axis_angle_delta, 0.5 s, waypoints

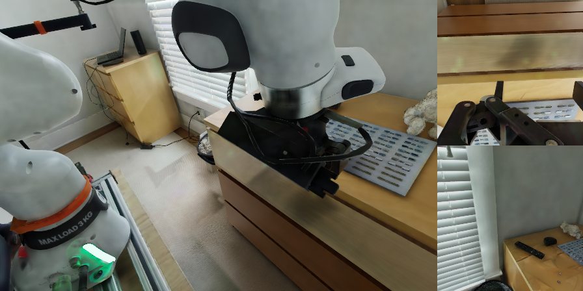R 394 -233 111, 30 6 -95, -3 100 5, 78. Camera 121 -403 407, 40 69 -60, 79 -60 -16

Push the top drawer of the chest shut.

position: 0.7 0.7 3.8; rotation: -0.87 -0.26 0.42 2.8; gripper: 8.8
